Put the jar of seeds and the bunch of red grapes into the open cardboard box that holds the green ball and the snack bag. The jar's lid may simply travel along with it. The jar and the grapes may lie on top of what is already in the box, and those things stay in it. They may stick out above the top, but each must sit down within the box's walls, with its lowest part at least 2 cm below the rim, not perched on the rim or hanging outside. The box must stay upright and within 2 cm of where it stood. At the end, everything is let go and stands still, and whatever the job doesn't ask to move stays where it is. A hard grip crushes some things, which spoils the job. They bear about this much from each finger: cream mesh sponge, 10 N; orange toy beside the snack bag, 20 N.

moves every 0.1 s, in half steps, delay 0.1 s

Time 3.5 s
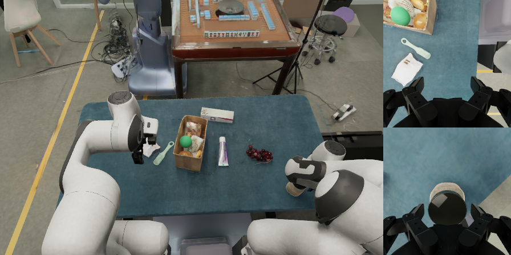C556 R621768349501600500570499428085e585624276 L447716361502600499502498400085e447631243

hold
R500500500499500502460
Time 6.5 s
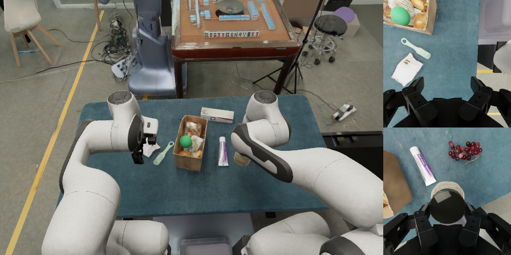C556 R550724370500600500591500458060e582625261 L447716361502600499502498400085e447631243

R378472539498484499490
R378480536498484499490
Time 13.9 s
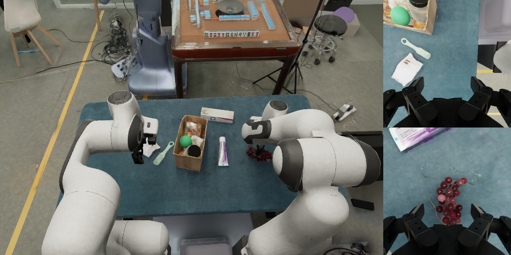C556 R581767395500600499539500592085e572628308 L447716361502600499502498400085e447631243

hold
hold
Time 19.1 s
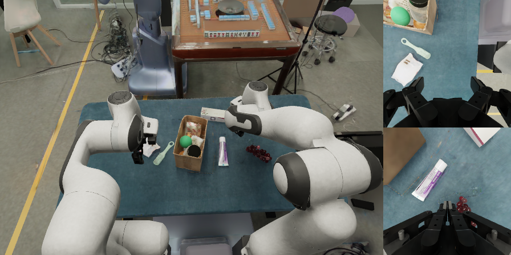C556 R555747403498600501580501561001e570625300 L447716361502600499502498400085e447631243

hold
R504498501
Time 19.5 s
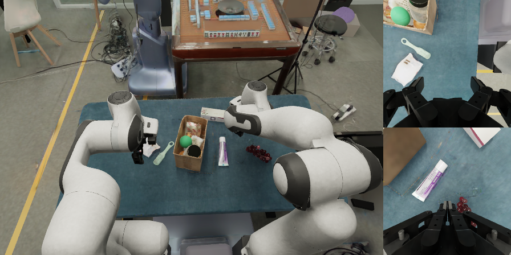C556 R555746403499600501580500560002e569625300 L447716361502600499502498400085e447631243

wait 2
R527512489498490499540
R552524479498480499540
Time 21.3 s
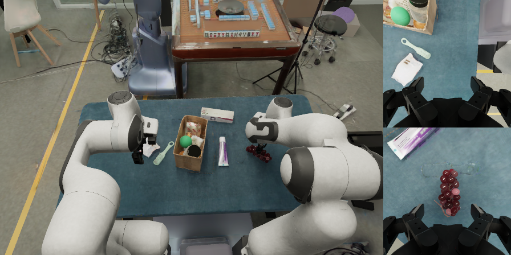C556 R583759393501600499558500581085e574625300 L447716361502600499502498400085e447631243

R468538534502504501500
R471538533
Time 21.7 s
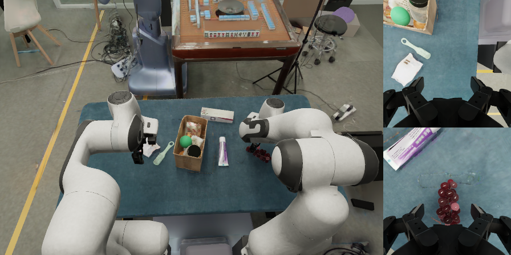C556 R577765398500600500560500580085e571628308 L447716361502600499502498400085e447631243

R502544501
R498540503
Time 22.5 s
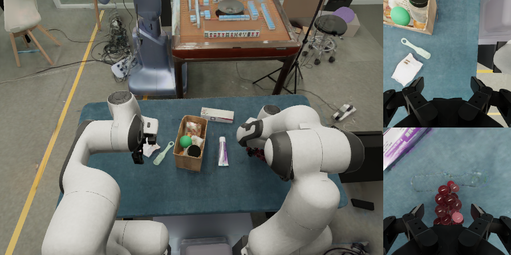C556 R578776397500600500561500579085e569632317 L447716361502600499502498400085e447631243

R502514501
R502512501
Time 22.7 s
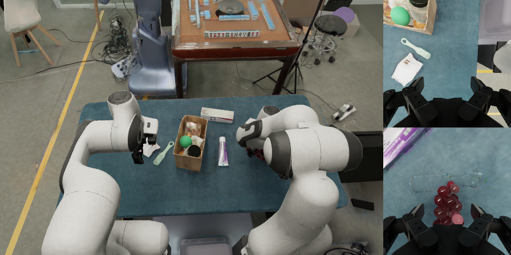C556 R578778398500600500561500579085e569632318 L447716361502600499502498400085e447631243

R501508503
hold
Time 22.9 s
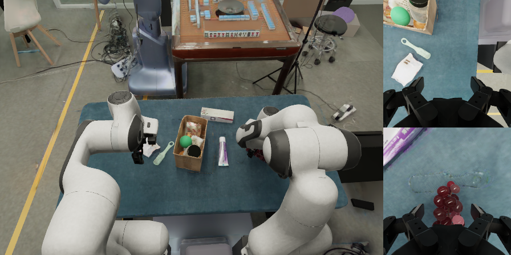C556 R578779397500600500561500579085e569633319 L447716361502600499502498400085e447631243

hold
hold
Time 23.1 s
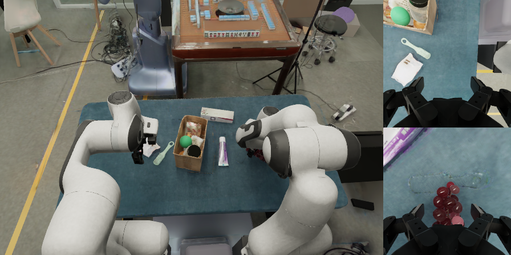C556 R578779398500600500561500579085e569633319 L447716361502600499502498400085e447631243

hold
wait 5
R500500500502500501460
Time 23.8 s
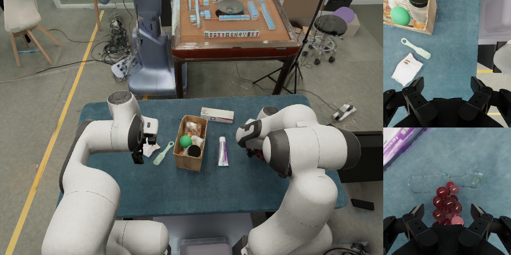C556 R578779398500600500561500579085e569633319 L447716361502600499502498400085e447631243

R500500500502500501460
R501500498500500500460
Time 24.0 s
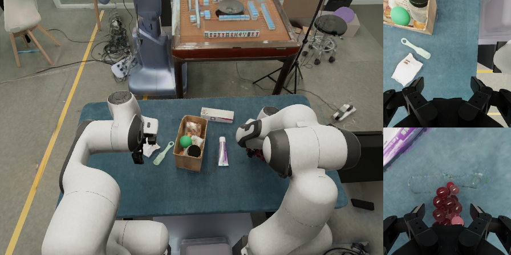C556 R578779398500600500561500579078e569633319 L447716361502600499502498400085e447631243

R499500497500500500460
R500500500500500500460
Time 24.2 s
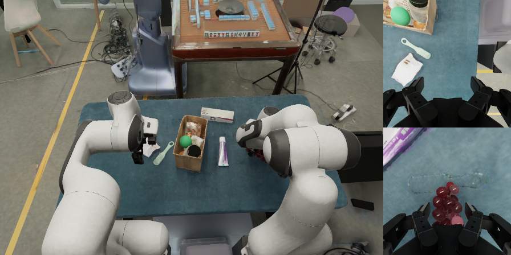C556 R578779398500600500561500579059e569633319 L447716361502600499502498400085e447631243

R500500500500500500460
R500500500500500500460
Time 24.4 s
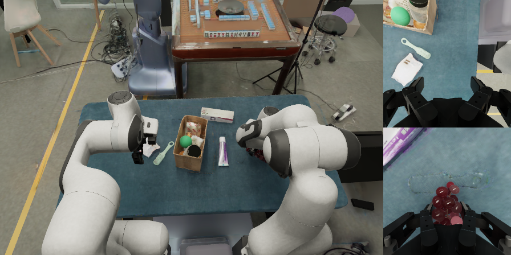C556 R578779398500600500561500579042e569633319 L447716361502600499502498400085e447631243

R501500498500500500462
R500500500500500500463
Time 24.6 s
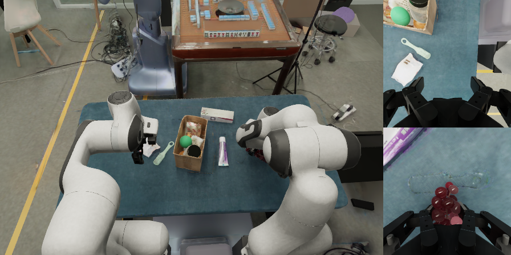C556 R578779398500600500561500579037e569633319 L447716361502600499502498400085e447631243

R500500500500500500463
R500500500500500500463
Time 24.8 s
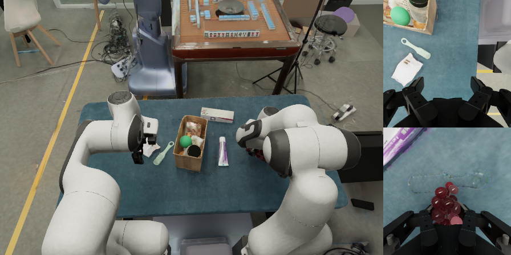C556 R578779398500600500561500579037e569633319 L447716361502600499502498400085e447631243

hold
R500500500500500500465
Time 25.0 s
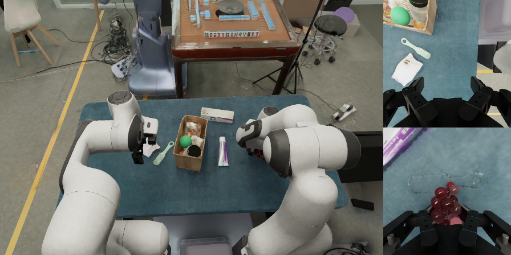C556 R578779398500600500561500579036e569633319 L447716361502600499502498400085e447631243

R500500500500500500465
R500500500500500500465
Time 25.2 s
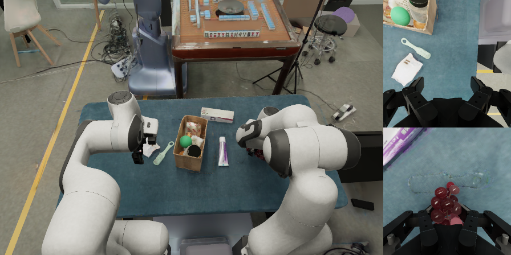C556 R578779398500600500561500579036e569633319 L447716361502600499502498400085e447631243

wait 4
R500468500
R500436500
R494394498500506500490
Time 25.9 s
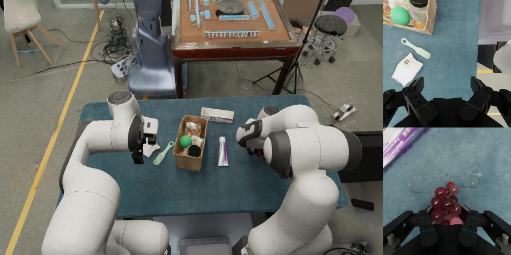C556 R578776398500600501561500579035e570631316 L447716361502600499502498400085e447631243

R488380499498512499490
R460386507498526499490
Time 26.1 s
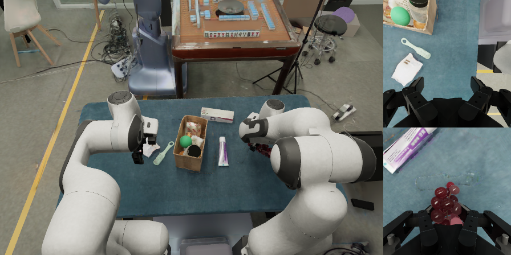C556 R578767398499600501562500578035e571628310 L447716361502600499502498400085e447631243

R435398515498538499490
R409420521498540499490
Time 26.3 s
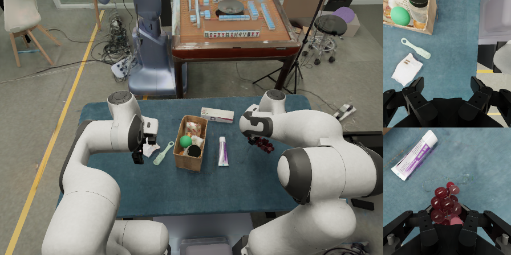C556 R574754399500600501569500572035e573625301 L447716361502600499502498400085e447631243

R401430523497542501490
R399438526499542502490
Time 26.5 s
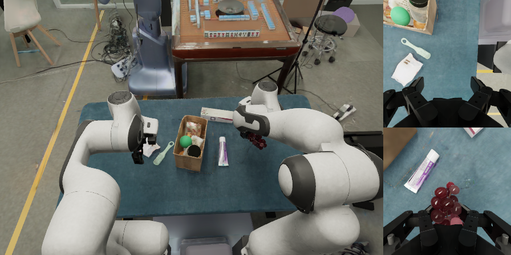C556 R562743402500600501582500557035e571624297 L447716361502600499502498400085e447631243

R395442529499542502490
R386458528498542499490
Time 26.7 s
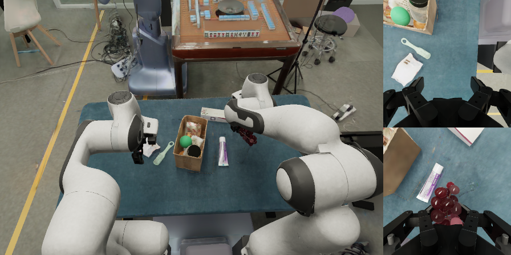C556 R552737405500600501590500543035e570624297 L447716361502600499502498400085e447631243

R381470531498544499490
R379486535498544499490
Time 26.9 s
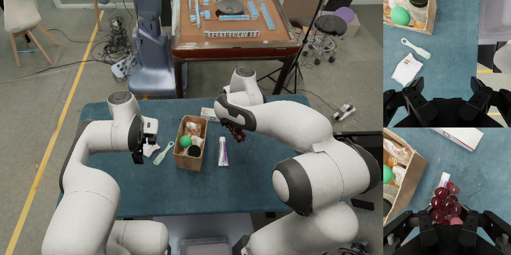C556 R539732408500600501596500528035e567625299 L447716361502600499502498400085e447631243

R381494534497542501490
R385506532497540501490
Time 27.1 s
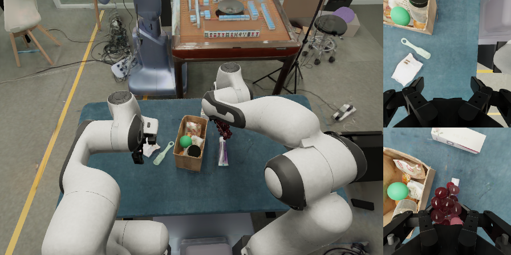C556 R527731411500600501599500511035e564627304 L447716361502600499502498400085e447631243

R385512532499540502490
R403512527500530500490
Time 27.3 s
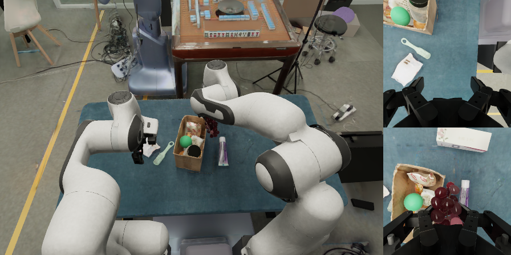C556 R515732415500600501600500496035e559629310 L447716361502600499502498400085e447631243

R418510522498520499490
R444506516498512499490
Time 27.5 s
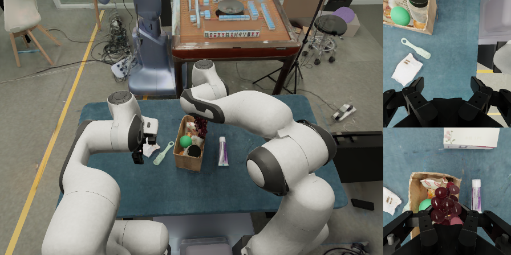C556 R505733417500600501599500486035e555632314 L447716361502600499502498400085e447631243

R455504513
R479502506
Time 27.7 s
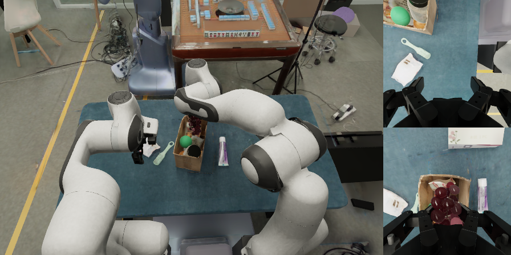C556 R499734419500600501598500482035e553634317 L447716361502600499502498400085e447631243

R494500501
hold
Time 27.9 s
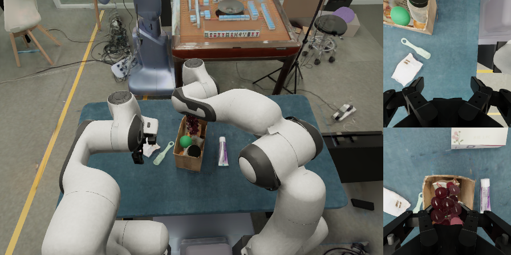C556 R497734419500600501598500482035e552635318 L447716361502600499502498400085e447631243

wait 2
R501506498
R502510497
R505512496
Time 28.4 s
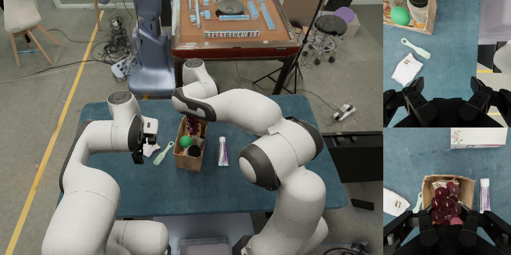C556 R498734419500600500598500482035e552635318 L447716361502600499502498400085e447631243

R504512498
R505514496
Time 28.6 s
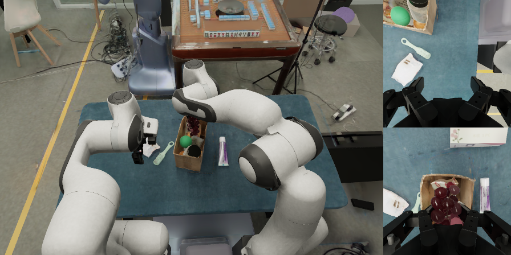C556 R498736418500600500598500482035e552635318 L447716361502600499502498400085e447631243

R502512497
R502512497
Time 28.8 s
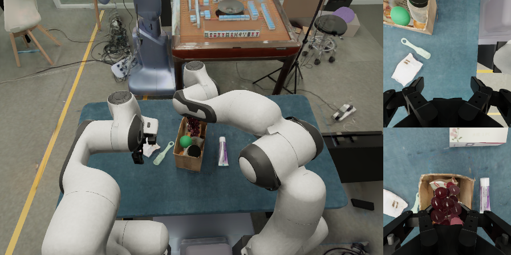C556 R499737418500600500598500482035e552635318 L447716361502600499502498400085e447631243

R503512499
R504512498
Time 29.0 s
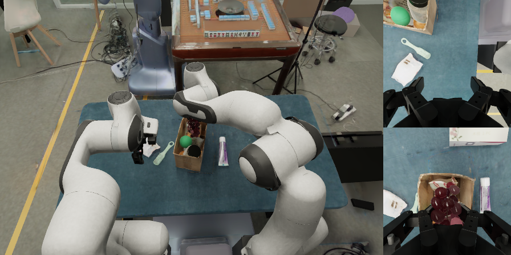C556 R499738418500600500598500482035e552635318 L447716361502600499502498400085e447631243

R503514499
R501514498
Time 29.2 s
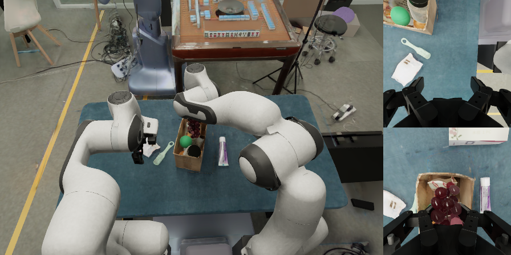C556 R499739417500600500598500482035e552635318 L447716361502600499502498400085e447631243

R500514500
R502514501
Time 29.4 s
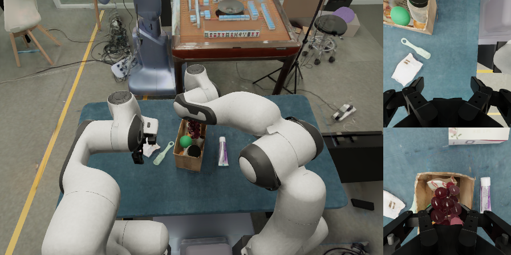C556 R499740417500600500598500482035e552635318 L447716361502600499502498400085e447631243

R501516503
R501514503
